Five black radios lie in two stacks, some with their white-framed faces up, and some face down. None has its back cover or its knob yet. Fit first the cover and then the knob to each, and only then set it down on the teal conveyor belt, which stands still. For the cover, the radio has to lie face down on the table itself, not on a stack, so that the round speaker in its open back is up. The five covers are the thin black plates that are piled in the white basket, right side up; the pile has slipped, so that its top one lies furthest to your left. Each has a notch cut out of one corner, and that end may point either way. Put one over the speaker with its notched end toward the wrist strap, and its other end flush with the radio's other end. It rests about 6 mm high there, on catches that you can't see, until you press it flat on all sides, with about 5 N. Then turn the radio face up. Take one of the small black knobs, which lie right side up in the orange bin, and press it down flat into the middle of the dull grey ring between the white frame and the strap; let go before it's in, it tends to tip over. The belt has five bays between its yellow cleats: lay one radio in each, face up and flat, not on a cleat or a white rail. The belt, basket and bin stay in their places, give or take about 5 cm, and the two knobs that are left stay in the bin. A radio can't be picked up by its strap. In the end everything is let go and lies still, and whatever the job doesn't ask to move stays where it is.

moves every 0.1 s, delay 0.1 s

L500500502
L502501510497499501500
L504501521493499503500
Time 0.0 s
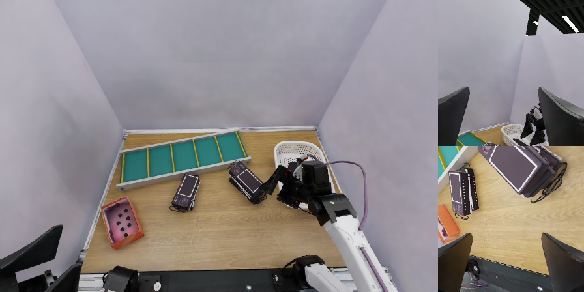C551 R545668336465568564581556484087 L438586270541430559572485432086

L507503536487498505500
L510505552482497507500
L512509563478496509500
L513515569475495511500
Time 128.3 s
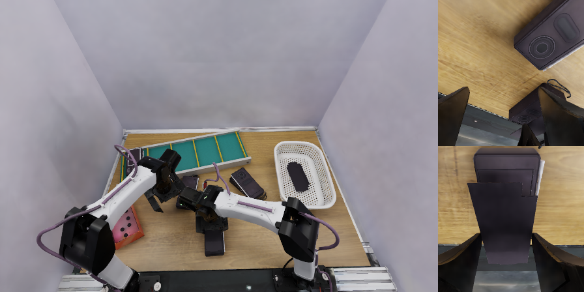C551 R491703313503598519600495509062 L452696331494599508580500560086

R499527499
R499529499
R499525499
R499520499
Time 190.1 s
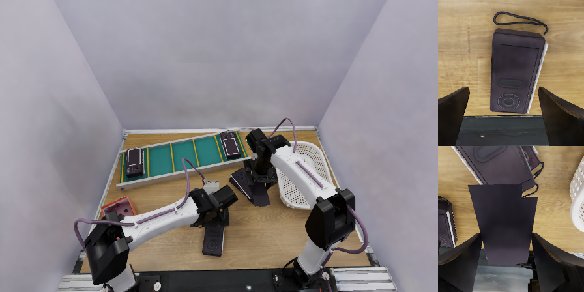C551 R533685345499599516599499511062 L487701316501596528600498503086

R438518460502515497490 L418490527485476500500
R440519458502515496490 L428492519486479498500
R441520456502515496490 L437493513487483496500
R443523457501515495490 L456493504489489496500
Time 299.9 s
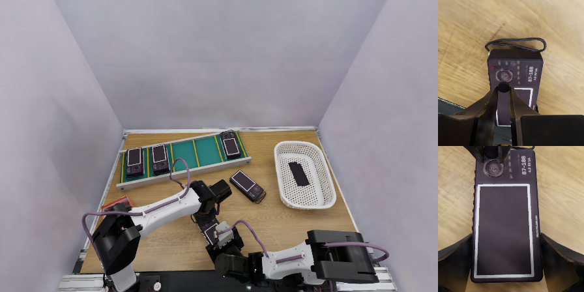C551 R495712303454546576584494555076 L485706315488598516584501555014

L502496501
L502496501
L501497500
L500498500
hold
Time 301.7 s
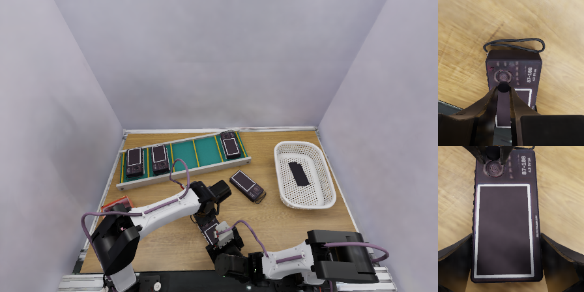C551 R495712303454546576584494555076 L485707316489598517584499555014

L499511498
L498514498
L498517497
L498518497
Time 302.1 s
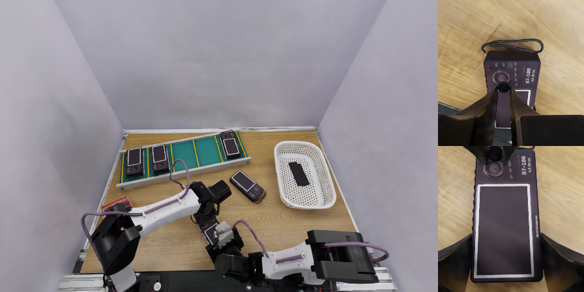C551 R495712303454546576584494555076 L485708316490598518584499555014

L499517498
L498519497497500502490
L495521495496500504490
L492525492494500506490
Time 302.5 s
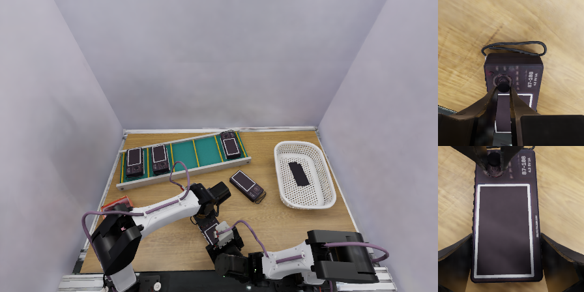C551 R495712303454546576584494555076 L485709316490598518584499555014

L489529490493500508490
L486531488493500509490
L482533486492500510490
L482530486492500510490
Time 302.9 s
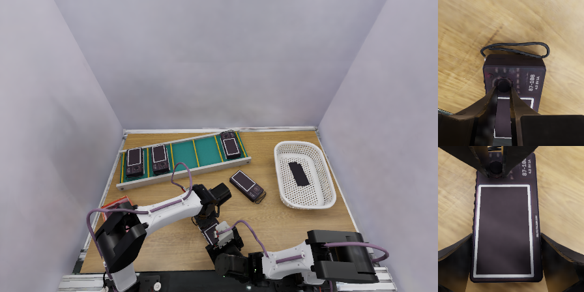C551 R495712303454546576584495555076 L485712315489598516584500555014

L482529486492500510490
L487521490495500507490
L492513495497500504490
L496506498499500502490
L499500501501500500490
hold
hold
L498501500
L498501500
L498501500
L498501499
L498501500
hold
L498501500
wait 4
L498501499499500501527
L498501499499500501527
L499501500500500501525
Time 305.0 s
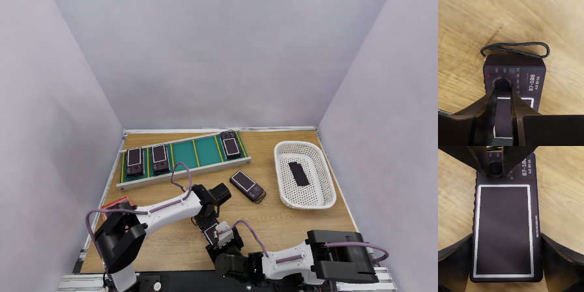C551 R495711303454546576584495554076 L485712315489598516584500555027

hold
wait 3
L501489501
L501477501
L499458502500499498500
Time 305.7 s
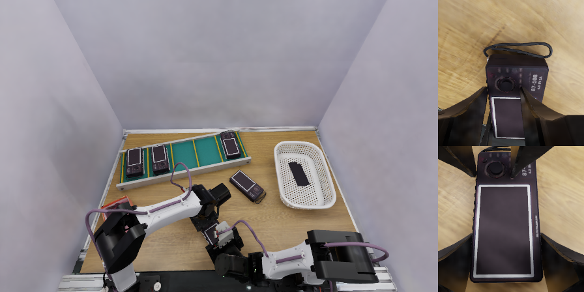C551 R495711303454546576584495554076 L485712315489598516584501555040

L498440505501498495500
L480436512503491480500
L460439518505485466500
R501483500 L444450522506482455500
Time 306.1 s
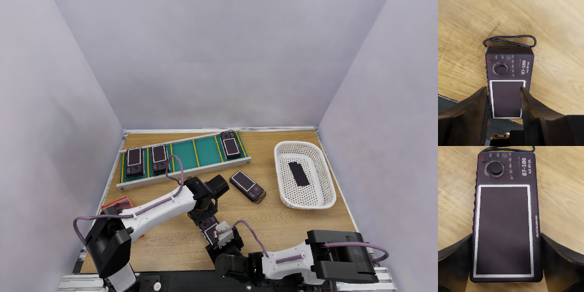C551 R495711303454546576584495555076 L482699318496598519581492559040

R501465500 L448459525508483449500
R500439500 L464464529515490445540
R496417500 L473464532521495444540
R489415512500502502490 L477458532531501446534
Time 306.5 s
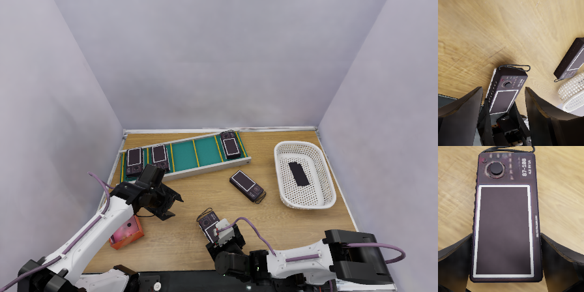C551 R495701303454546576583494555076 L458688325529590532548458577065

R488424524500503499490 L480448533541505449508
R480458544499505495490 L486438530552511457505
R472484559498506493490 L489432526560514464500
R460503566497505494490 L496430518562517475500
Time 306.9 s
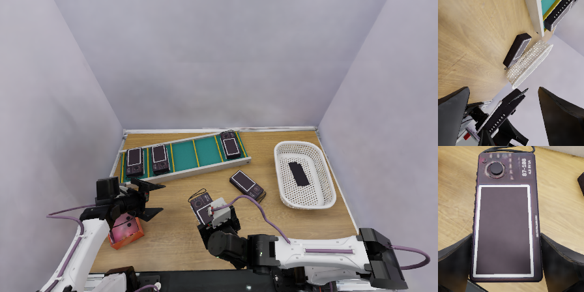C551 R489676313457542580587497549076 L445683334555558560512423563086

R453507567497503496490 L499429511561517484500
R449498568498503502490 L502434504553516490500
R446487572500503507490 L502443500546514494500
R448482576502504509490 L503456496534512497500
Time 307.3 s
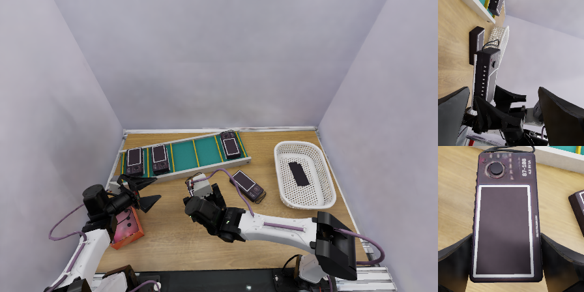C551 R479682335470550582591488540076 L442672340565519573500403525086

R451483578502504509490 L505465494524510499500
R456486579503504509490 L506472492517509501500
R460489580503504509490 L505481493511507501500
R466491580504504509490 L504488493507506501500
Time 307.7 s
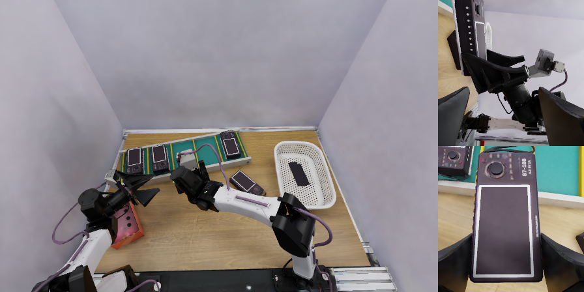C551 R466680361476546585594491532076 L442665340569503573498400506086

R469491581505505510490 L504491494505506501500
R473496577505504510490 L503493495504505501500
R476500572505504509490 L502495497503503501500
R482516550500502504490 L501496499
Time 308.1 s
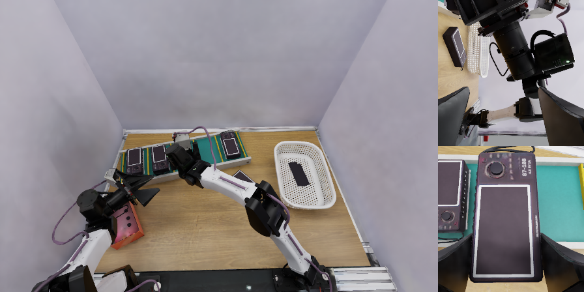C551 R458681387481541589597495523076 L443663338572500570499400502086

R486530531496500500490 L500498501
R490533510493498498490
R493530502493497498490 L499499502
R493513499495497501490 L499499502
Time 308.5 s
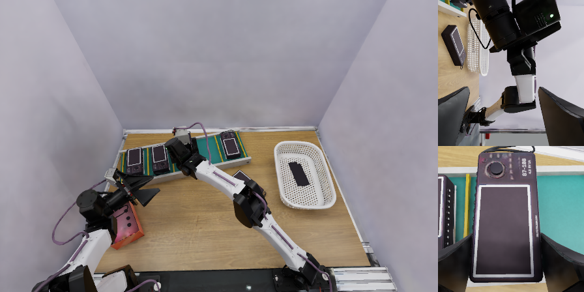C551 R457692398487545589598492519076 L443662338573500569499400501086

R491497500499497504490 L499499502
R489486502501497507490 L499499502
R488482503503498508490 L499499502
R489483504503498508490 L499499502
